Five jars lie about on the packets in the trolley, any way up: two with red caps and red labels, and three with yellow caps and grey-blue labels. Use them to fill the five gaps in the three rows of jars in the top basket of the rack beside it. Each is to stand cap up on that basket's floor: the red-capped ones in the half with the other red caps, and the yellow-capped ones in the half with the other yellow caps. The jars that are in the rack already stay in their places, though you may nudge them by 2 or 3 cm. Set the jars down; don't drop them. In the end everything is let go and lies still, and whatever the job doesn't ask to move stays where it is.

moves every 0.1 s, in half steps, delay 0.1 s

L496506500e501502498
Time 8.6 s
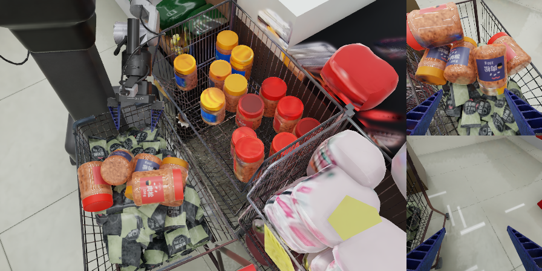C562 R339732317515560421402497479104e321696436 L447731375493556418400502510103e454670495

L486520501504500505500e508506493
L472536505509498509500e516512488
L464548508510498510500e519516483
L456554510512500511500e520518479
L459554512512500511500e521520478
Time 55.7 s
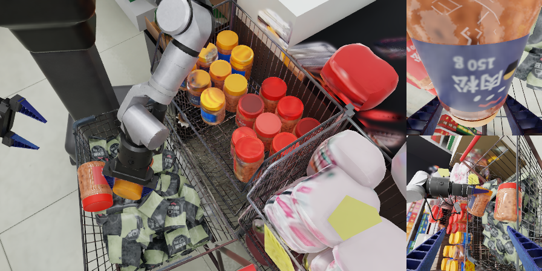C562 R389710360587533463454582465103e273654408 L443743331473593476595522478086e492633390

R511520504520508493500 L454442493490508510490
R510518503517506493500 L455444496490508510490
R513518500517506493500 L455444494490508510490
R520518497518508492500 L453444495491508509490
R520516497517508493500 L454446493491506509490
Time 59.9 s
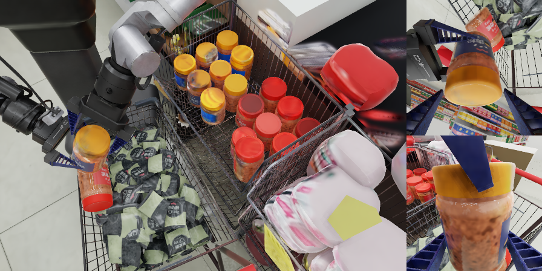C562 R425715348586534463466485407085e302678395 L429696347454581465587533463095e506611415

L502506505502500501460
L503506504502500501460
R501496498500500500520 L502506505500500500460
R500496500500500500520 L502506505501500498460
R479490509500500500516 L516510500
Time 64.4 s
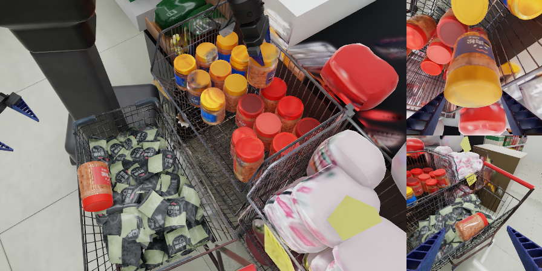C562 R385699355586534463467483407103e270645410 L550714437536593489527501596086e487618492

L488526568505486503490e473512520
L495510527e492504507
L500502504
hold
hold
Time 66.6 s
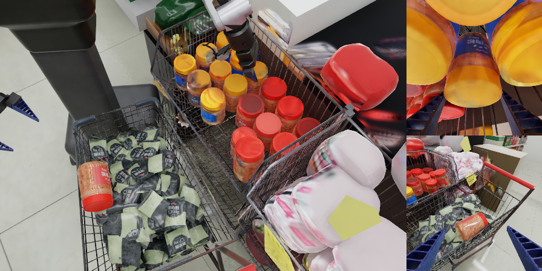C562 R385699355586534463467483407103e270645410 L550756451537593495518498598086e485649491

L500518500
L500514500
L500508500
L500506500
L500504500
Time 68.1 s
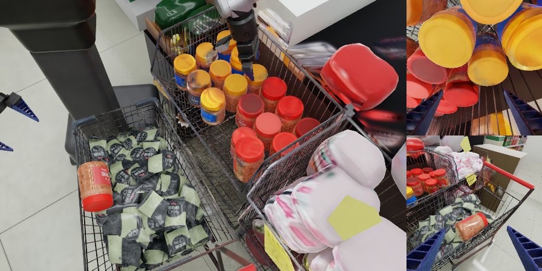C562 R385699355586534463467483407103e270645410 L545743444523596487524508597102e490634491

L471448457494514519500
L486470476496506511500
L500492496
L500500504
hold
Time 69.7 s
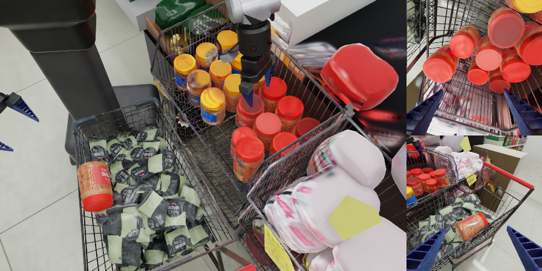C562 R385699355586534463467483407103e270645410 L540717394512596473558515580102e506613464

L367482334495542509500e520478379
L333496352499542515500e511488376
L308506372499540518500e502500376
L291514399502540522500e493510380
L279518429504538525500e485518385
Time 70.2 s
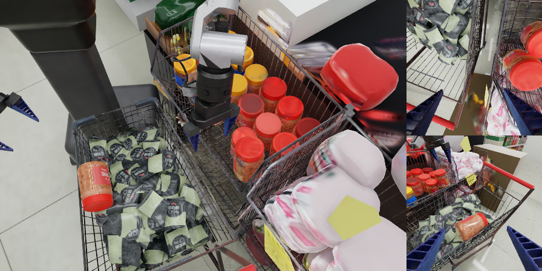C562 R385699355586534463467483407103e270645410 L499715354490595470581525553102e509610432

L282512452504534527500e478522394
L289510478505532528500e473528408
L308508500509528525500e471532420
L331502513508524523500e472530435
L365500518507518520500e475526450
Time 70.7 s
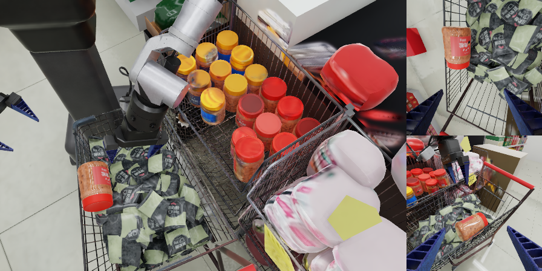C562 R385699355586534463467483407103e270645410 L445717346460590483585543531102e503616407

L401498519506512515500e481520464
L443498512502508508500e488512480
L478500506e495506493
L496500503
hold
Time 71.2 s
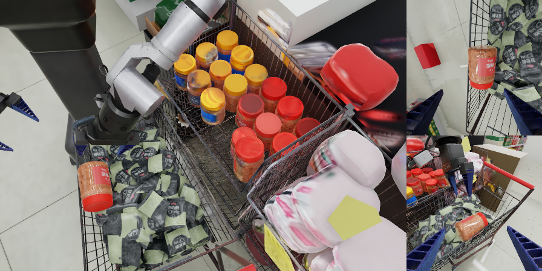C562 R385699355586534463467483407103e270645409 L428717349451587489583550526102e499620400

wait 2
R507504499508500498500 L496522500
R514510499518502496500 L494546499
R521514495523502496500 L493564501
R523516496527502496500 L489566499
R518514496524502497500 L483568498
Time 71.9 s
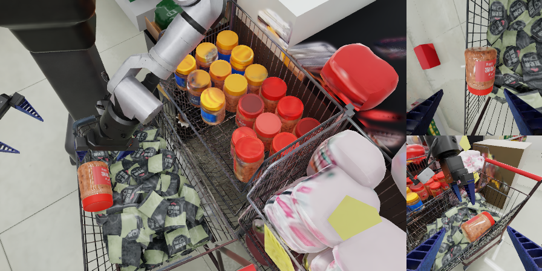C562 R388701355587537467465498406103e272644404 L425726349451586489583550525102e497625396

R515510497520502497500 L480570496
R514508496517502498500 L479562497
R514508496517502498500 L477560496
R514508496520502497500 L473564495
R513508498518502496500 L475560496
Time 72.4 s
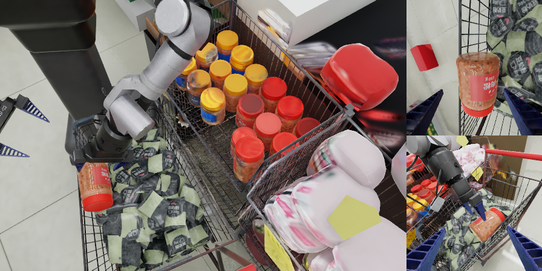C562 R392704354587541472463518409103e276641395 L418742347451586489583550525102e490635389

R515510497520502497500 L480552496
R517512498527502496500 L481546494
R518510496527502496500 L486538497
R516512495527502496500 L490532497
R516512495527502496500 L492524498
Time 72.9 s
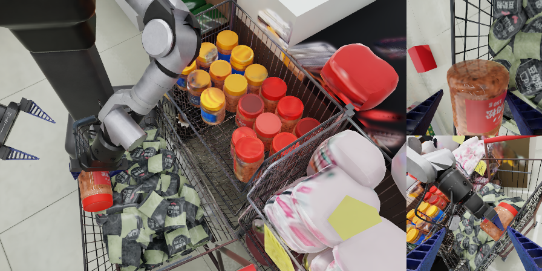C562 R396706354588543479462537416103e281637386 L413753346451586489583550525102e483644385

R515514494526502498500 L494516499
R515512497527502496500 L498508499500498500460
R514512496525502496500 L500502500502498501460
R515512494526504498500 L495496497501500503460e507510508
R516512495526504498500 L495496497499500502460
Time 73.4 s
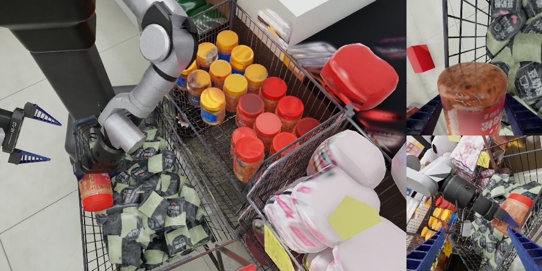C562 R401709354590543489462562432103e293629375 L413757346452587490583549527087e482646385

R516510495525502496500e528506481 L516486500499500502460
R514512496527502496500e525512484 L536474501499500502460
R515510494523502496500 L558472502504504497490
R514508496520502497500 L563472509510508494490
R511508497517502498500 L560474503510506494490
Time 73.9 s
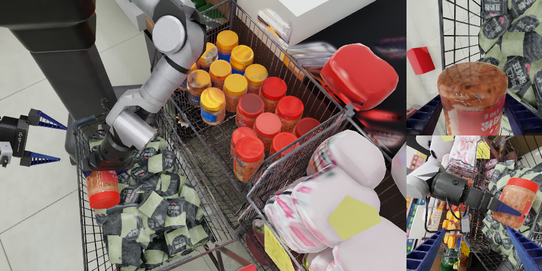C562 R405712354591542497463579451103e301630370 L421752348452587493584548525087e488644389

R513506498517502498500e509518496 L562474504508508493490
R513508498520502497500e508524498 L566474509509510491490
R514506496516502495500 L562476507507510492490
R514506496515502497500 L561472506499510490490
R513508498520502497500 L565470510492508489490
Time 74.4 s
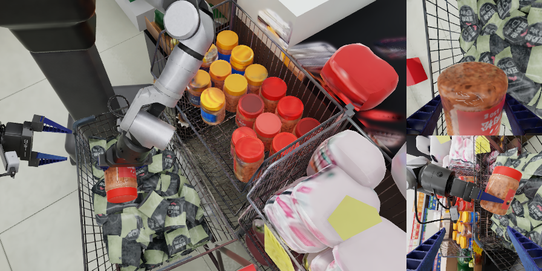C562 R409714354592539503464587466103e305634368 L437746350458591504589541521087e494639394

R513506498518502496500e509526500 L558474516492508489490
R514508496517502498500e504530502 L553474524491506491490
R516508495520504497500 L553466529489504492490
R517504498518502496500 L549470531490504492490
R516508500518502496500 L514464537495504497490
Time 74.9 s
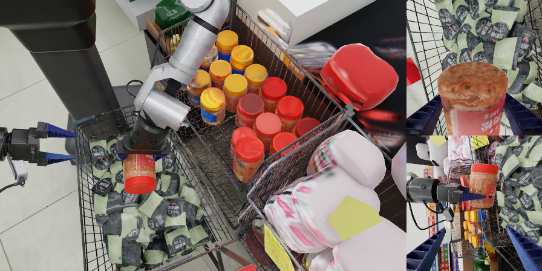C562 R413716354593536508466593483103e309639367 L452739355466594497593534513087e502629402

R518510501520502497500e512534502 L487456545
R515510501517502498500e506534506 L480460541
R541476500508502498500 L468448533
R566452504 L455430528
R570442509 L463422514
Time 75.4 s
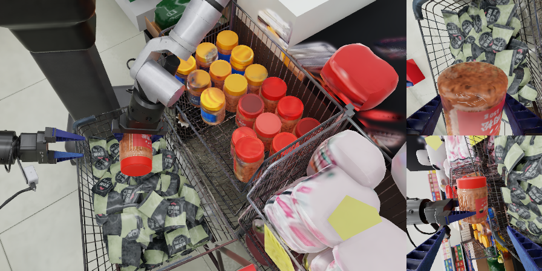C562 R420715354594533510467594497103e313644366 L447727365467594497593533513087e505620410

R557454508e512492495 L482426504
R531474506e503502499 L496458498
R511488501 L500488496
L504498497
L504498497
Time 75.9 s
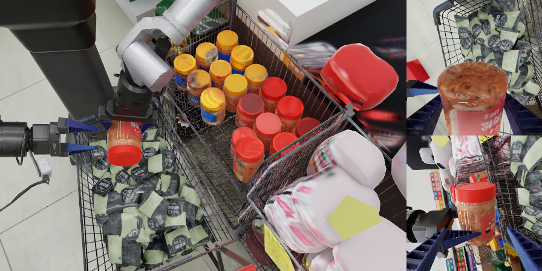C562 R429707356594533511467595497103e316641365 L443716367466594497593534512087e506615413

L504498497
L504498497
L504500497
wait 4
R521508503
R545516506
R562518511499498502500
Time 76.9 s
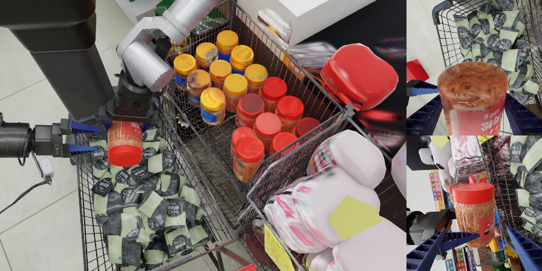C562 R432708356594533511467594496103e318643365 L444716367467594496594533511087e506615413

R565520506
R553514504
R538512502
R533512502
R526508503
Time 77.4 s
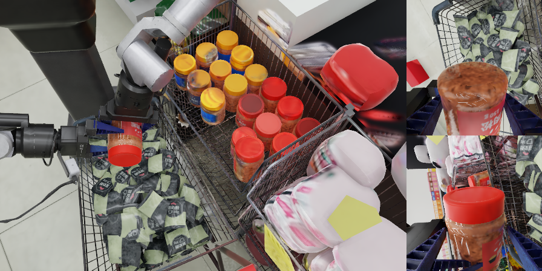C562 R445713358593534511466594495103e329648364 L444716367467594496594533511087e506615413

R518504501e509518505
R509502500500500500460e500514504
R504498500499500497460
R501498498500500500460
R500498500500500500460
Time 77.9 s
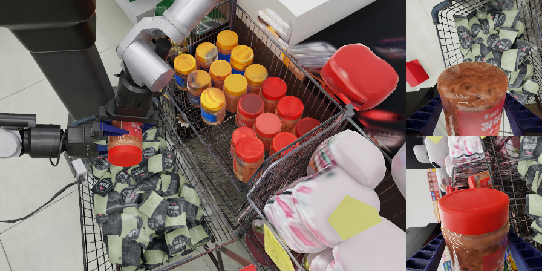C562 R448714358594534511467594496088e332650365 L444716366467594496594533511087e506615413

R500498500500500500460 L500500500500500500517
R500500500500500500460 L500498500500500500517
L509470500500500500514
L521444500
L515452494
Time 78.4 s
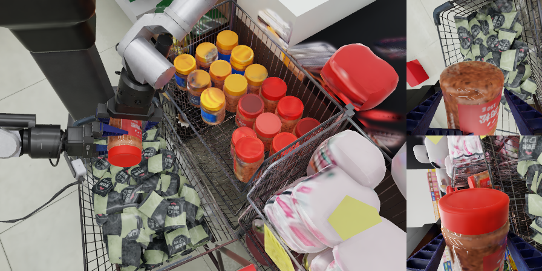C562 R448714358593534511467594496087e331650365 L446712367467594497594533512102e507614415

L514452492
L521440491
L518452487
L518454485
L521444482
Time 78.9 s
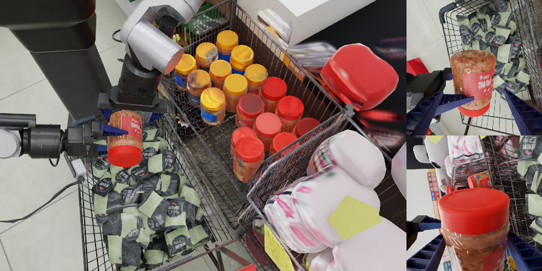C562 R448714358593534511467594496087e331650365 L450699365467594497594533511102e507609422

L519452478
R502498501462486495490 L509478484
R502498501425474491490 L503494490
R500496500417470489490 L500498491
R500498500417470489490 L499500490
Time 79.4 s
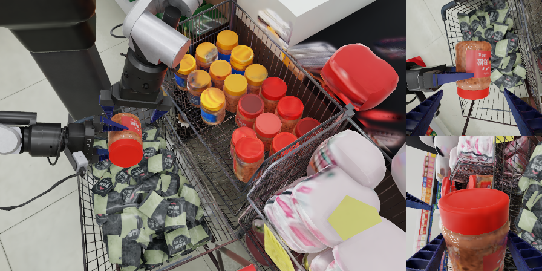C562 R448714358593534511472589465087e331651365 L453692362467594496594533512102e507608423

R501498498417470489490 L499500490
R500496500417470489490 L500498491
R500496500417472489490 L500498491
R502498501417472489490 L499498490
R502498501417470489490 L499500490
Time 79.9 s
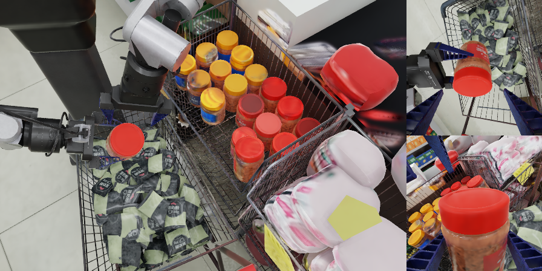C562 R448714358593534511502527404087e327654367 L453692359467594496594533512102e507608421

R500496500417470489490 L499500490
R498498499455484494490 L489528496
R500498500492498498490 L477554504
L483548514
L487536511
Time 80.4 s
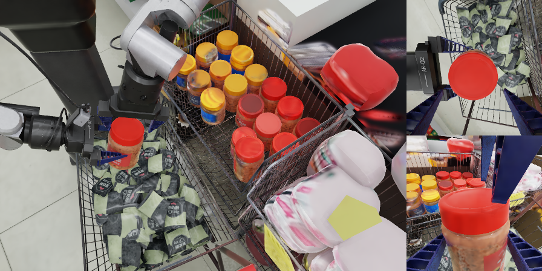C562 R448714358594534511518483403087e325657368 L451698358467594495594533511102e506610417

L487538507
L487532511
L491522509
L495512504500500500460
L499506506501500498460
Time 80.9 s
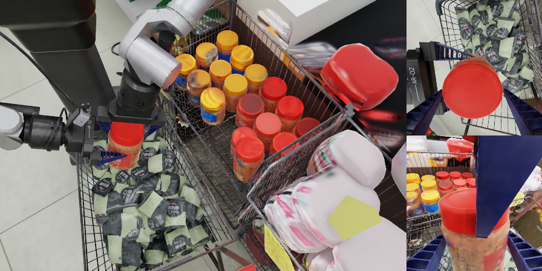C562 R448714358594533511518483403087e325657368 L449705359467594495594533511095e506612415

L500502504501500498460
L502502505502500501460
R500500500500500500517 L503502504502500501460
R498500499500500500517 L501504503
R477492496500500500514 L519510506
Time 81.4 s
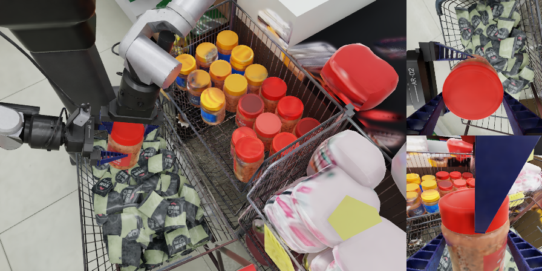C562 R448713358594533511518483403095e323657368 L449705359467594496594533511088e506612416

R453486495 L537512504
R444482494 L558504507503492499490
R444482499 L567492507504484497490
R451484498 L562490507505484496490
R447486496 L554478509506482497490
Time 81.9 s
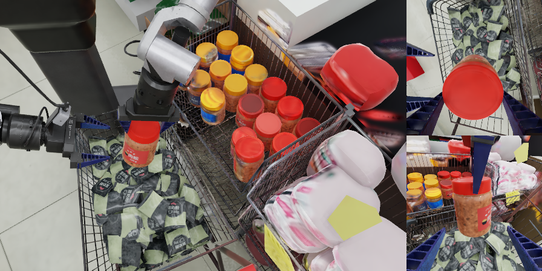C562 R436709356594533511517482403103e313653369 L461706361469595496593531518088e508611421

R439486492 L556466510509476496490
R452492492 L540468501505480496490
R463478496 L541462500505480496490
R462460498 L555452507507474495490
R459454491 L562446504506472494490
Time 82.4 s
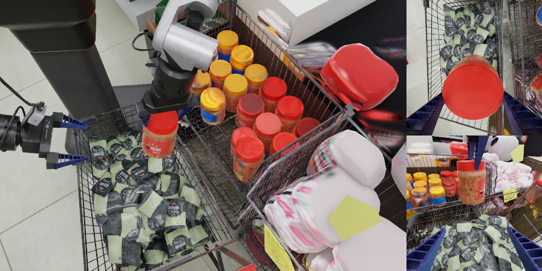C562 R423704353594533511517483403103e303648372 L474699365474596499589525539088e508608428

R460456494 L558446507506476497490
R478476499 L532466499503486499490
R495492502 L508488493
R501500507 L498496495
R500502504 L498496495
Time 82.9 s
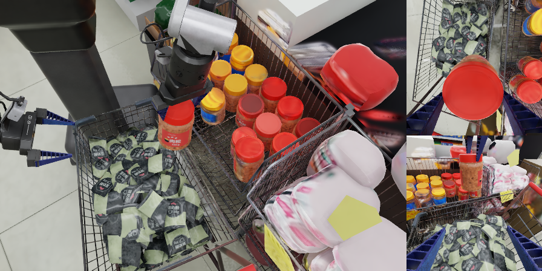C562 R417697352594533511517482403103e297642373 L483691367476597499583521552088e509606432

L497496496
L497496496
L499498497
hold
hold
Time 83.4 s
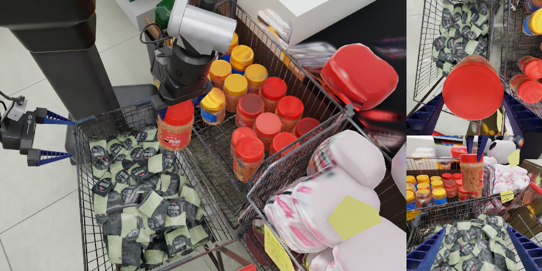C562 R417697352594533511518483403103e297642373 L483691366476597499583521552088e509607433

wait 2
L519520511504490502490e501502507
L572572548512462502490e503504524
L637626611526430498490e504504543
L676642671534416491490e502500551
L668618692532424483490e498496549
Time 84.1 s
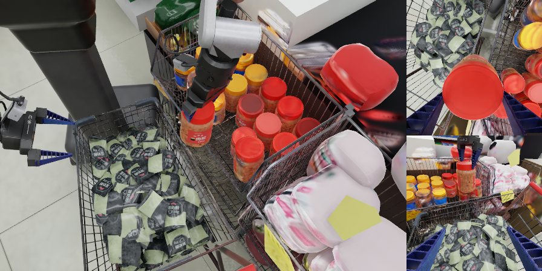C562 R417697352594533511518483403103e297642373 L502707380476597500560515578088e509607438

L614570651522448485490e497494535
L545526572510478494490e498496512
L508506518
hold
L500502504
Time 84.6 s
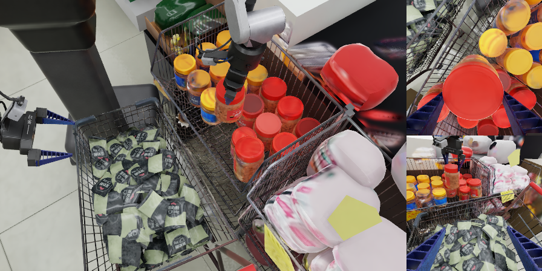C562 R417697352594533511518483403103e297642373 L521720403483598506534500594088e509606444

L500502504
L500502504
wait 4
L499514502
L499528502
L501546503502502501490
L501556503
L502564505
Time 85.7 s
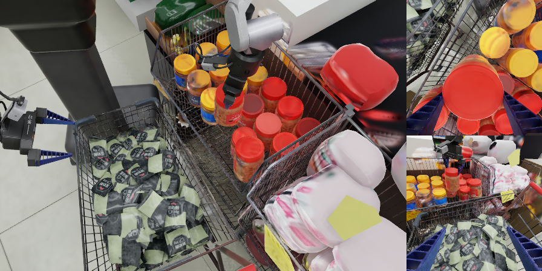C562 R417697352594533511518483403103e297642373 L521727403482598506535500594088e510609440

L502570505
L503550506
L503548506
L504562502
L502548505
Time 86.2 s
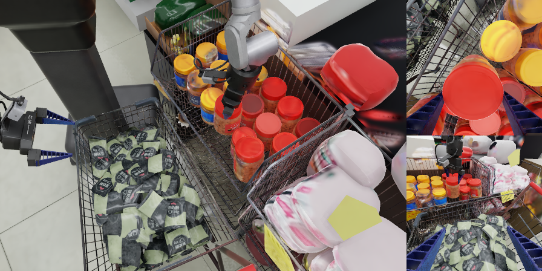C562 R417697352594533511518483403103e297642373 L521742403482598506535501594088e511617430

L505546507
L504558505
L500554504
L504542502
L504532500e494526474
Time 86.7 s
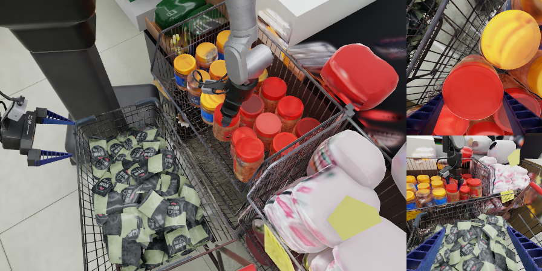C562 R417697352594533511518483403103e297642373 L521756403482598507535500594088e511627423

L504524500e493520476
L507514499
L504510497
L501508503
L500506500
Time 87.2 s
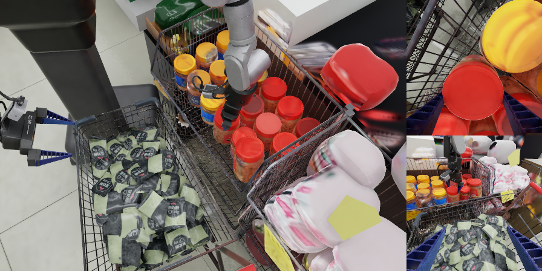C562 R417697352594533511518483403103e297642373 L521761404482598507535500594088e510631419

hold
hold
L501502498500500500516e496500486
L501502498500500500516e495500484
L501482498501500498513
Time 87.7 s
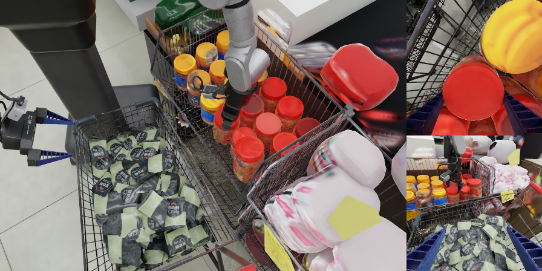C562 R417697352594533511518483403103e297642373 L521761404482598507535500594095e509630418

L503462499
L500438484
L496420473
L497424448
L497434435
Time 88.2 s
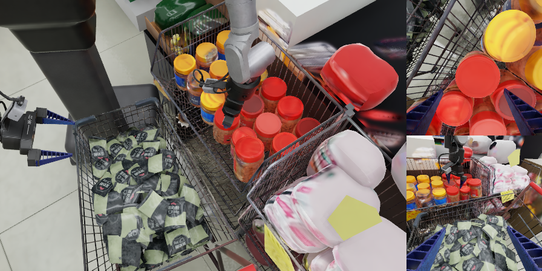C562 R417697352594533511518483403103e297642373 L522748400483598508534499594102e509621420

L499444431
L503452436
L501474464
L499492486
hold
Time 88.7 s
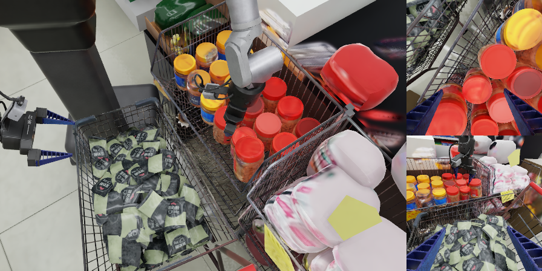C562 R417697352594533511518483403103e297642373 L522737387483598507535499594102e508616418

hold
hold
hold
hold
hold
hold
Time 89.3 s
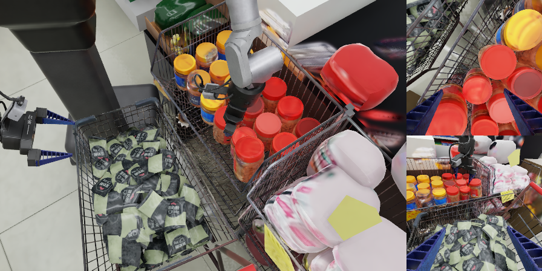C562 R417697352594533511518483403103e297642373 L522737387483598507535499594102e508616418

hold
hold
hold
hold
hold
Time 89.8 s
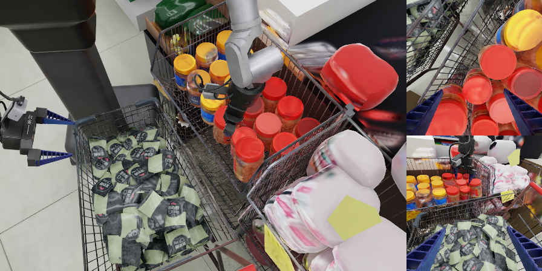C562 R417697352594533511518483403103e297642373 L522737387482598507535499594102e508616418

done
